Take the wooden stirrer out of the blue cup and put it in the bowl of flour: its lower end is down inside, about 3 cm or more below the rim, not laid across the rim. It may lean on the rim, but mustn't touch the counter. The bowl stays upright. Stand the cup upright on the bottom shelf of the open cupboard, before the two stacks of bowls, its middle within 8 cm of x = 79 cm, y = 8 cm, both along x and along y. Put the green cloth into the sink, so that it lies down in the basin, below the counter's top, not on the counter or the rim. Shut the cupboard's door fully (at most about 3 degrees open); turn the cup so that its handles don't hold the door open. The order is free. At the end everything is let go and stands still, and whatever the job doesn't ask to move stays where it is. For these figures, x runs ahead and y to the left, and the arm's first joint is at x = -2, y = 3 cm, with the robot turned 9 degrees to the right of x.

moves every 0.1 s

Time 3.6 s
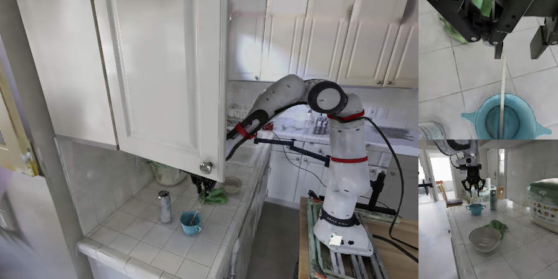C521 R494650458499600499421500562040e600531441

R494498504
R495497503
R496497503
R497498502
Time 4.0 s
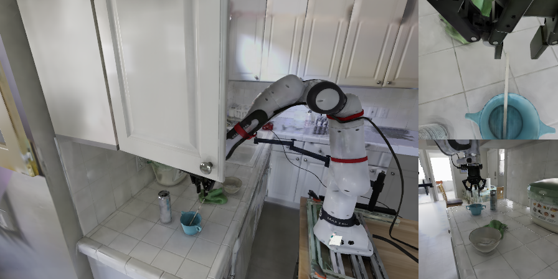C521 R493650459499600499423500563040e599531441

R498499502
hold
hold
hold
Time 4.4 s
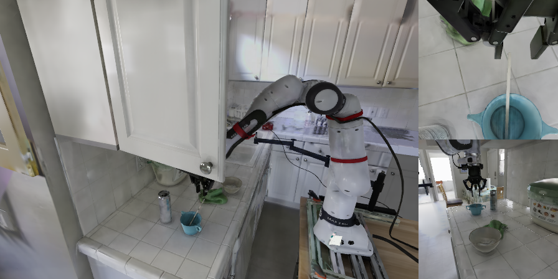C521 R492650459500600500423500564040e598531441

hold
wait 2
R501514499
R501526498500499500500
R501529498
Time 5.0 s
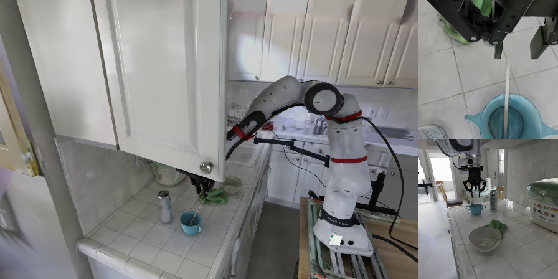C521 R493651459501600500423501563040e597532442

R499532499
R498529499
R499526500501499503500
R499521499501499503500
